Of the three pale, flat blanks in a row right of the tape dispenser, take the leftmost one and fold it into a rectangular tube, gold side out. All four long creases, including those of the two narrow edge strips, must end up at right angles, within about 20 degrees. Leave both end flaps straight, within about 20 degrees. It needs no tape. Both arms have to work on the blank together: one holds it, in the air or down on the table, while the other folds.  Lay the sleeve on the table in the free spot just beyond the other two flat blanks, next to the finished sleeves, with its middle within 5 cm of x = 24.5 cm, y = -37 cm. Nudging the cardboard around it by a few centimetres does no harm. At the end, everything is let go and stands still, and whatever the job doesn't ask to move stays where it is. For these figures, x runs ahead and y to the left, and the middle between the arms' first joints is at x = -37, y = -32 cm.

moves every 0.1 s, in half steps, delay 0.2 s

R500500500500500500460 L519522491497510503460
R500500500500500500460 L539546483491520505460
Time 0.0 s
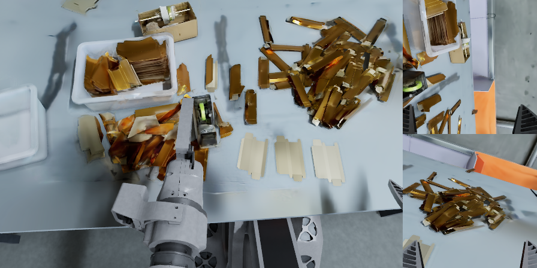C565 R618638289504538592595470508119e586600129 L492616311506532595503405532119e496626153

R500500500500500500460 L543554482490522507460e416484480
R500500500500500500460 L543552482490522507460e403484486
R500500500500500500462e517500495 L543560479488524508460
R500500500500500500486e519500494 L535550484490520507460
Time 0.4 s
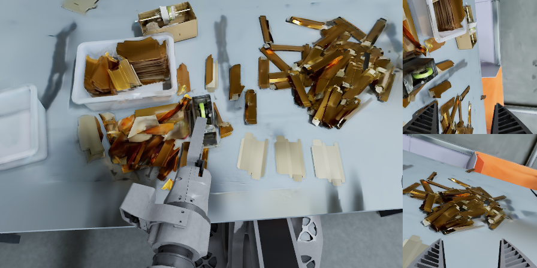C565 R618638289504538592595470508042e587600129 L500625308518537591511407536042e486624151

L537552484488522508474
L543556485490528510500e420492522
L532542490493522507500e423488520
L530544491491522508500
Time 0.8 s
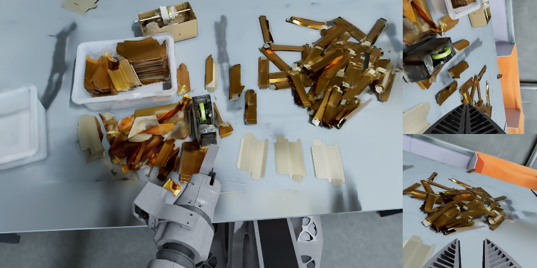C565 R618638289504538592595470508027e588600128 L508636305531545584521411540000e473622152

L536554491488526508500
L527538494493520507500e428484537
L524538497493520507500e416476545
L533556491487528509500
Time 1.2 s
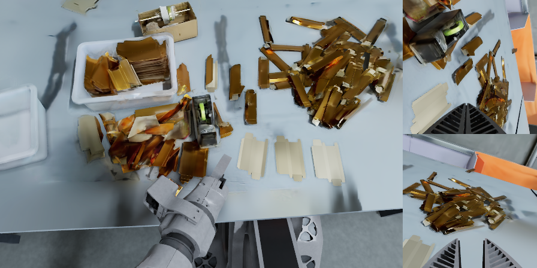C565 R618638289504538592595470508027e589600128 L514643303540551576530414541000e460621158

L534562496487532512500
L533554500488532511500e417468590
L518532502493520507500e427458565
L505530506494516508500
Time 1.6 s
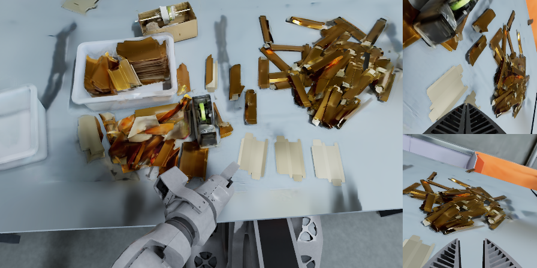C565 R618638289504538592595470508027e589600128 L521654302551559563543420541000e446617170

L515534502493520507500
Re511500498 L513530505493520507500e452458572
Re511500498 L507516505496512504500e453448555
L498518507497510506500
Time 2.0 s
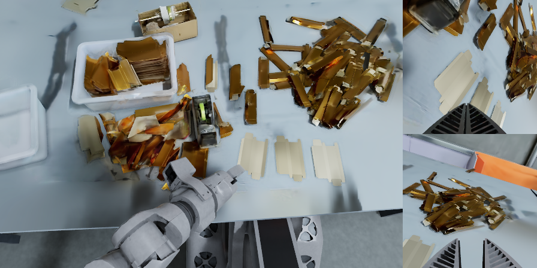C565 R618638289504538592595470508027e589600128 L525661302556565552551424539000e436611183

L504520504496510504500
L505514506497510503500e474460546
L504510504497508503500e473452544
L496512504497506506500
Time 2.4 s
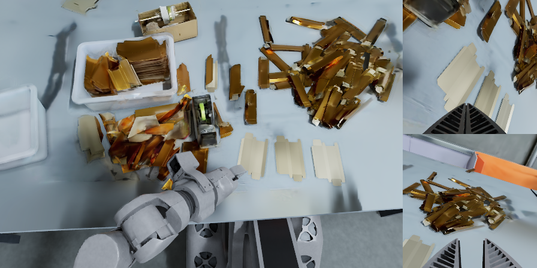C565 R618638289504538592595470508027e590600128 L527664302559567545556426537000e429604193

L500510506498506504500
L503508506499506501500e488470531
L503506503499506501500e486464532
L496508504
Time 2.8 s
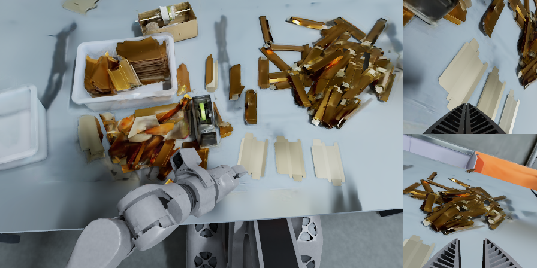C565 R618638289504538592595470508027e590600128 L528667302560569541559428535000e426598199

L497504506
L498502504e497492508
L498500504e497492508
hold
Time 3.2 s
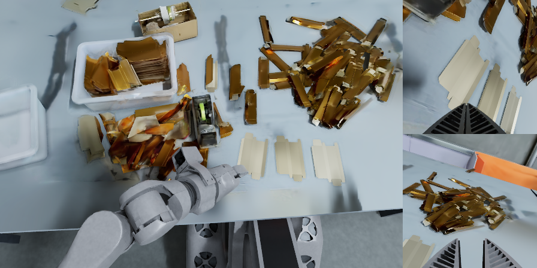C565 R618638289504538592595470508027e590600128 L528668303560570540561429535000e425595202

hold
hold
R490496507501498499500e504504502
R462484524507488499500e515518508
R419464545514476498500e530540518
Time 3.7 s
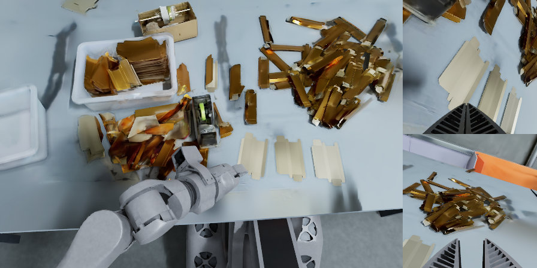C565 R618638289504538592595469508027e592602128 L527668303559570540561429535000e424594203

R377444562521464494500e547556530
R340430566527454488500e562572546
R312420559530444483500e575582564
R292420543534438474500e587586583
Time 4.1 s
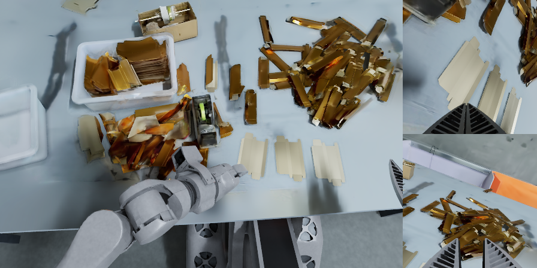C565 R595629299484527595590463525027e600610134 L527668303559570540561429535000e424594203

R283428521537434466500e598584600
R288452495538432456500e606574617
R307484474539432448500e610558630
R336522464538436438500e612540642
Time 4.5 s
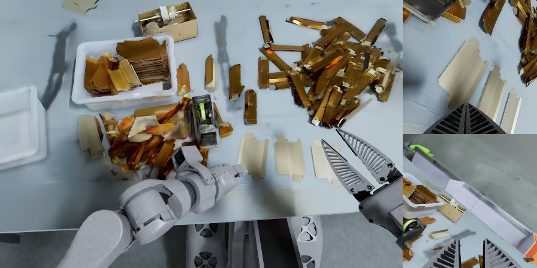C565 R558618304451515586566442547027e615623148 L527668303559570540561429535000e424594203

R378560463537442431500e610518646
R430594475537448425500e608494643
R482616495534456422500e601474635
R532624520531466422500e593456624
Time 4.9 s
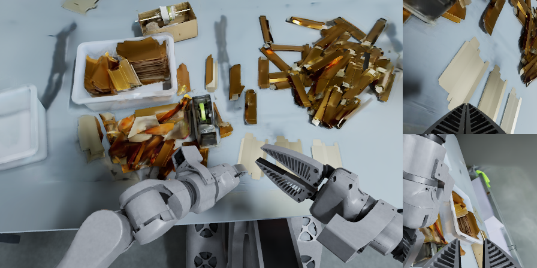C565 R528626297426525563511412547027e636629174 L527668303559570540561429535000e424594203

R573618544528476425500e582444606
R603604558527484429500e570438588
R616578567524490437500e557438567
R612558562518494448500e545446551
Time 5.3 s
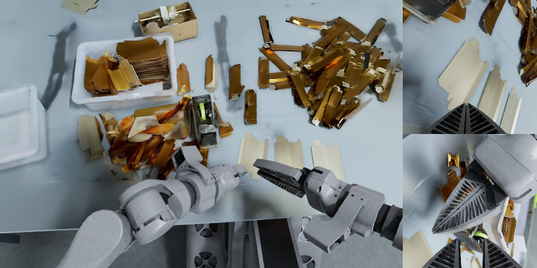C565 R538653302436554555450417524027e655620198 L527668303559570540561429535000e424594203

R593536550511498462500e531458537
R560520532508498476500e519474521
R525508512503498489500e508490509
R506506500
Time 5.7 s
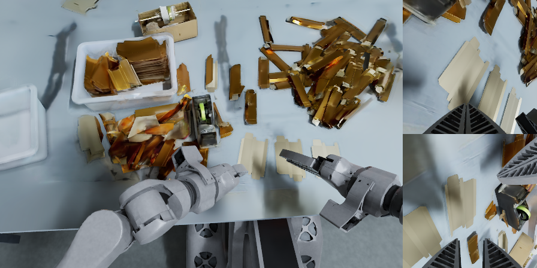C565 R556660312451564559428432515027e662612206 L527668303559570540561429535000e424594203

R501504499
R499504499
R499506499
R500506497
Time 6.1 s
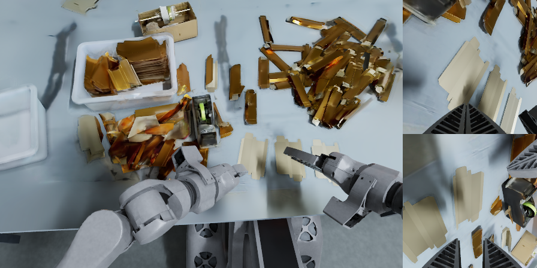C565 R557661312452565559427433515027e663611207 L527668303559570540561429535000e424594203

hold
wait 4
R485522514 L521516514500502500500
R469544526 L540532528
R465536530 L535518547
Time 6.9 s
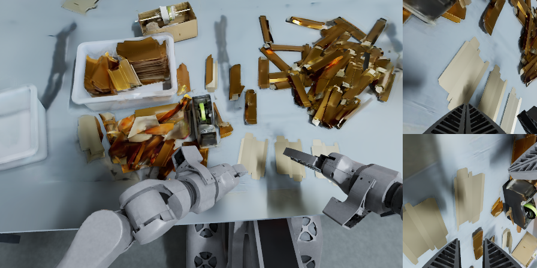C565 R556663312452565559427433515027e662612207 L529669302560570539561429535000e425594204

R468532527 L529516544503500500500e518524546
R472534523 L528522534e517520542
R474528519 L518516535
R481524515 L515516525503502500500
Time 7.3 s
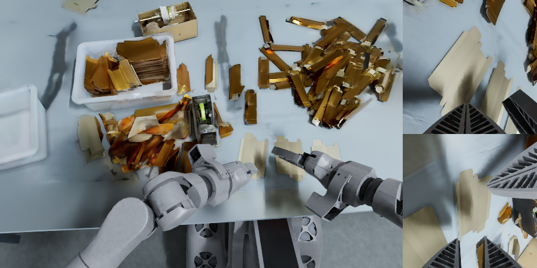C565 R550673317453566559427434515027e654620210 L537677308560571537561429535000e429601213

R487520509 L509518516
R490518507 L508516509
R491514505 L507514505
R493508504 L506510500
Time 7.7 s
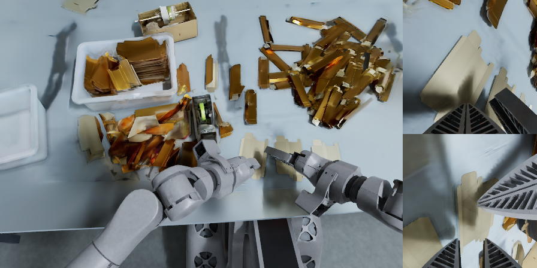C565 R548677319453566559427434515027e651623211 L539680311560570537561429535000e431603217

R496506501 L503508500
R496506501 L501510499e498496504
R496504498 L501506499e497494506
R496502498 L497504503
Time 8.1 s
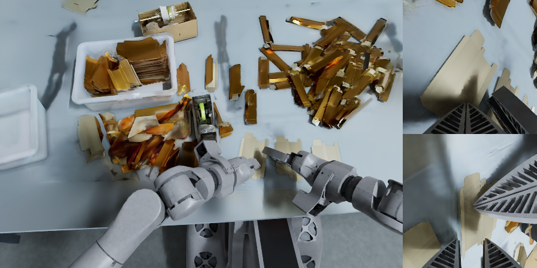C565 R547679320453566559427434515027e650624211 L540683311561570537561429535000e432605217

R496504498 L497506503
R497504500 L499506501
R497504500 L499506501
R497504497 L500506500
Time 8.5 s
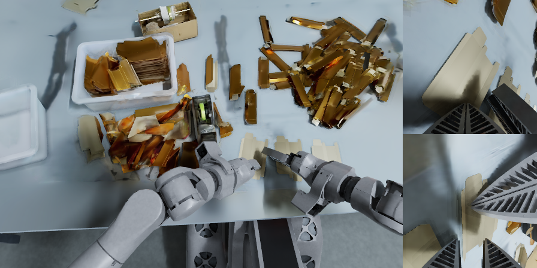C565 R547680320453565559427434515027e649624211 L540684311561570537561429534000e431604218

R497504497 L500504500
R497506497 L500506500
R499506499 L499506499
R497502497 L499506499
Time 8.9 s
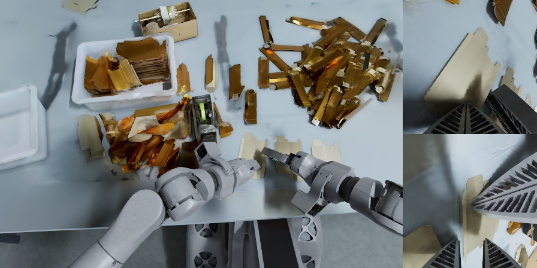C565 R547681320453565559427433515027e649624211 L539684311561570538561429534000e431604218

R497502497 L497506497
R497502497 L497506497
R497502497 L497506497
L497506497
L497504497
L497504497
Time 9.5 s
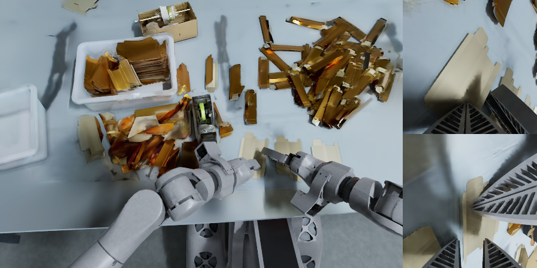C565 R547681320452565559427433515027e649624211 L540684312561570538561428534000e432604218

L497504497
L497504497
L497504497
L497504497
L497504497
L497504497
R501498499 L497504497
R500492500 L497504497
R500492500 L497504497
R500494503 L497504497
R497496506 L497504497
R494496505 L497504497
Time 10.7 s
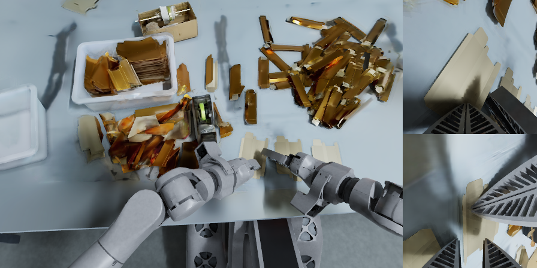C565 R547681320452566559427433515027e649624211 L540684312561570538561428534000e432604218

R491496505 L497504497
R491496505 L497504497
R494494505 L499504496
R494494505 L497504497
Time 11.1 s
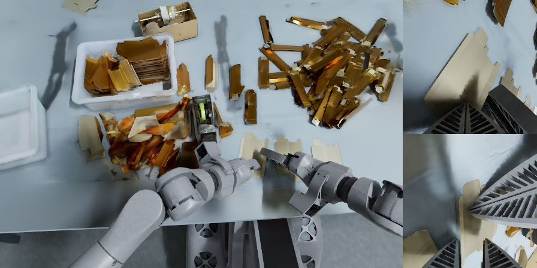C565 R545681320452566559427433515027e648625211 L540684312561570538561428534000e432604218

R494494505 L497504497
R496492504 L497504497
R496492504 L497504497
R494492503 L499504496
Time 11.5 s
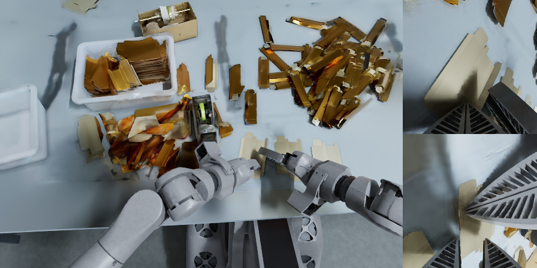C565 R545681320452566559427433515027e648625212 L540684312561570538561428534000e432604218

R494492503 L497504497
R494494503 L497504497
R494494503 L497504497
R497494503 L497504497
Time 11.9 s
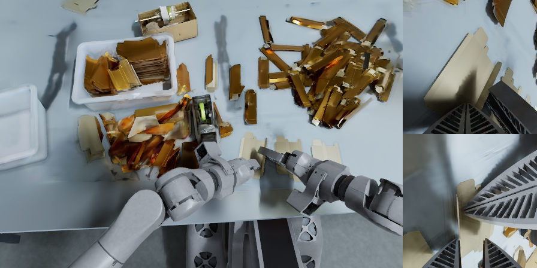C565 R544680320453566559427434515027e647626212 L540684312561570538561428534000e432604218

R498494504 L497504497
R498494504 L497504497
R499496501 L499504496
L497504497
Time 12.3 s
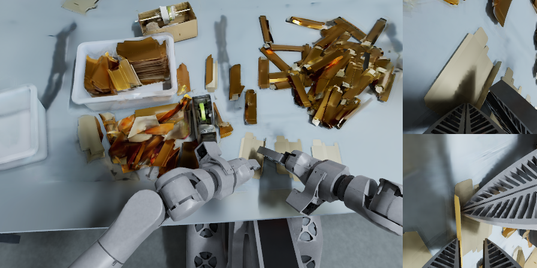C565 R544680321452565559427433515027e647626212 L540684312561570538561428534000e432604218

L497504497
L497504497
L497504497
L497504497
L499504496
L499504496
L497504497
R506500500 L499500499
R508500500 L501498499
R511504500 L501494499
R508508500 L501492499
R506506500 L500488500
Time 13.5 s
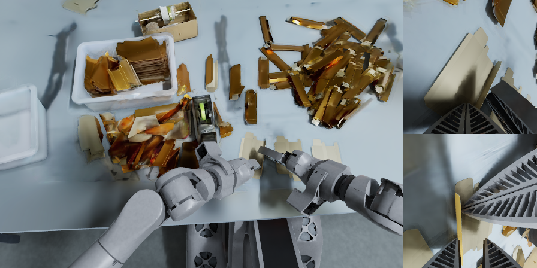C565 R545680321452565559427433515027e648625212 L540684311560570538562429534000e432604218

R503504500 L500486500
R503502500 L494476503501486499500
L487470504501472499500
L472482496499468499500
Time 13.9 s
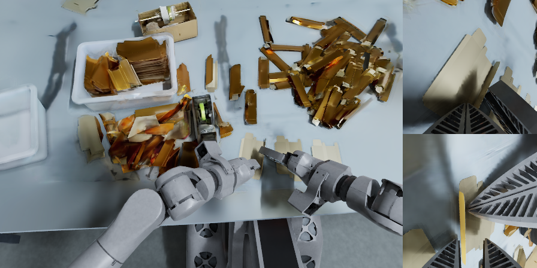C565 R545680321452565559427433515027e648625212 L538681312559570540560429536000e431604216

L462488494497470497500
L473496492499480499500e490488477
L478500493499488499500e489482488
L473498500500490500500
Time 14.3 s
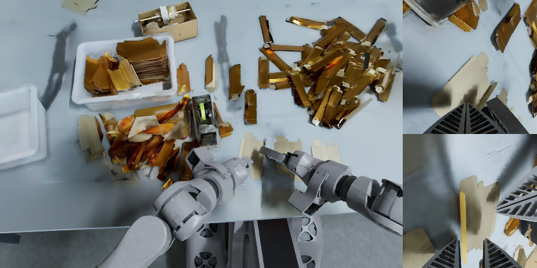C565 R545680321452565559427433515027e648625212 L533679313551570550552429547000e430604209

L475498499500490500500
L482498498500492500500
L484498501500494500500
L487496501501494499500
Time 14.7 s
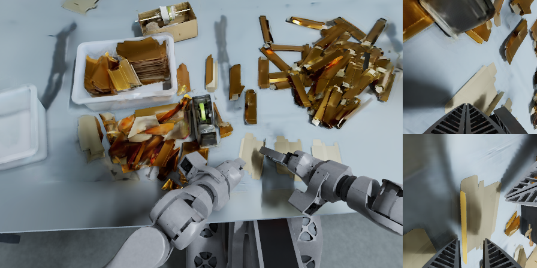C565 R545680321452565559427433515027e648625211 L527679312547570553549429551000e428602207

L490496501
L492498500500496500500e494486503
L491496503e494486505
L493494501501496499500
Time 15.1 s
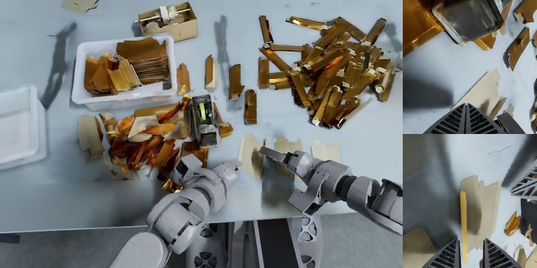C565 R545680321452565559427433515027e648625211 L524680312545570555547429553000e428601205

L494492503
L499496499
L501494501
L503494503
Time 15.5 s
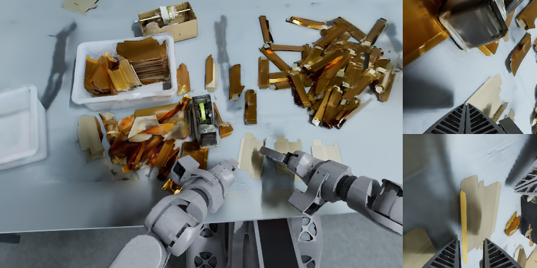C565 R545680321452565559427433515027e648625211 L523680312544570556546429554000e427600205

L503494503
L503494503
L501494501
L501496501
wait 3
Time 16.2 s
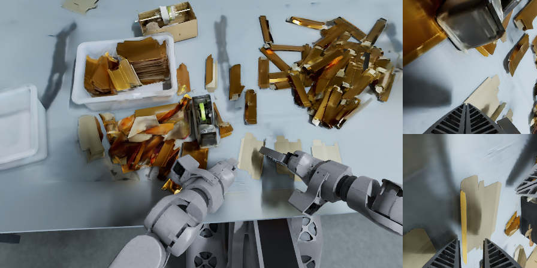C565 R545680321452565559427433515027e648625211 L523679313544570556545428553000e427600205

L506510503
L508516509
L504514516
L502510511
L503510506
L500512503
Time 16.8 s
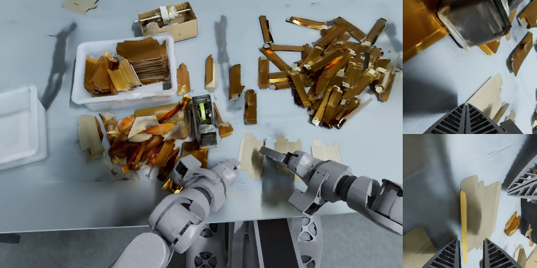C565 R545680321452565559427433515027e648625211 L524681314544570556545429554000e428602206

L499508501
L500506500
L500508500
L500508500
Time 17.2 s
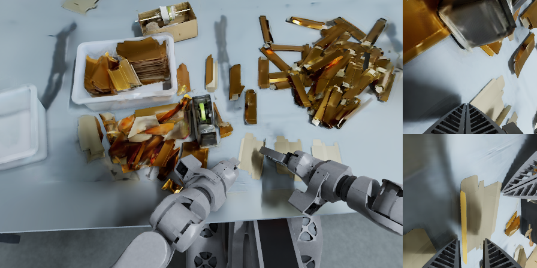C565 R545680321452565559427433515027e648625211 L524683314544570556545428554000e429603206

L500508500
L500506500
L499506501
L500506500
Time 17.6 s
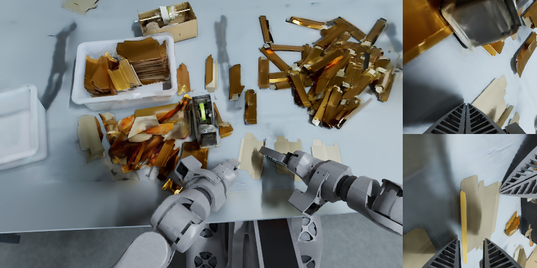C565 R545680321452565559427433515027e648625211 L524684314544570556545428554000e429603206

L499506499
L499506499
L499506499
L499506499
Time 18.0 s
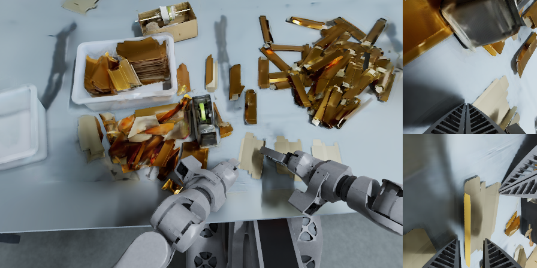C565 R545680321452565559427433515027e648625211 L524684314544570557545428553000e429603206

L500506497
L500506497
L499504499
hold
hold
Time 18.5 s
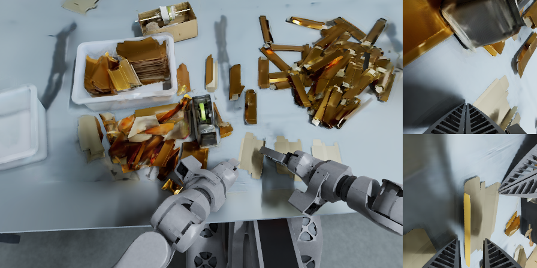C565 R545681320452565559427433515027e648625211 L524685314544570557545428553000e429603206

hold
R500500497 L500502497
L500504497
R493498498 L500504497
R489498502 L500504497
R487498504 L500504497
R489500502 L500504497
R490486501 L500504497
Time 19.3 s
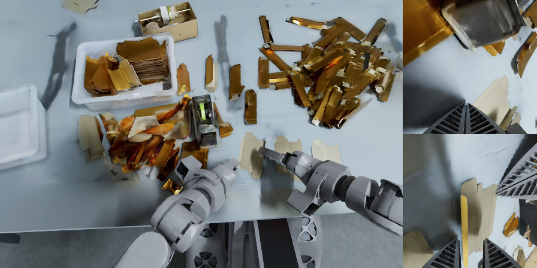C565 R544680321452565559427433515027e647625212 L524685314544569557545428553000e429603206

R490472501 L500504497
R484462504 L500504497
R481460506 L500504497
R477462508 L500504497
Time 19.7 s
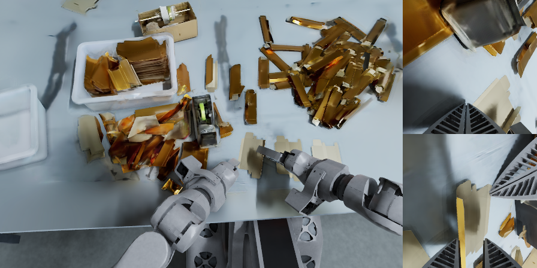C565 R542677321453566558427434515027e646626214 L524685314544569557545428553000e429603206

R474464508 L500504497
R469466507 L500504497
R467470506 L500504497
R464482506 L500504497
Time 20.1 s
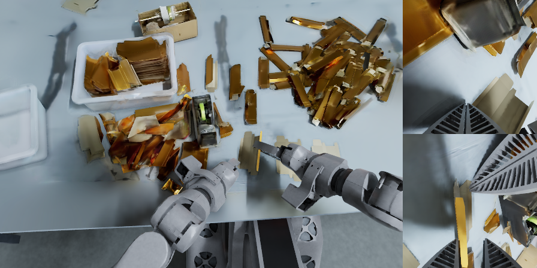C565 R539671322453566559427434515027e643627217 L524685314544569557545428553000e429603206

R467492506 L500504497
R477498505 L500504497
R481500504 L500504497
R484504504 L500504497
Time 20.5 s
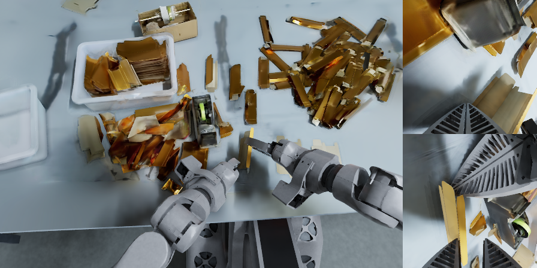C565 R533668323452565559427433515027e639629220 L524685314544569557545428553000e429603206

R487504504 L500504497
R490504504 L500504497
R489504502 L500504497
R493502501 L500504497
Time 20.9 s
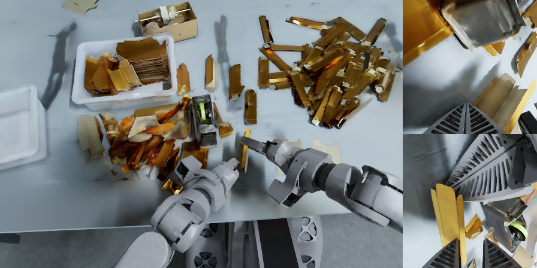C565 R530669324452565559427433515027e636630221 L524685314544569557545428553000e429603206

R493502501 L500504497
R491506503 L500504497
R493504501 L500504497
R497502500 L500504497
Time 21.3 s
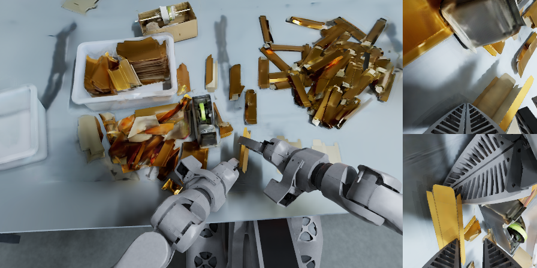C565 R528669324452565559427433515027e635630221 L524685314544569557545428553000e429603206

L500504497
L500504497
L500504497
L500504497
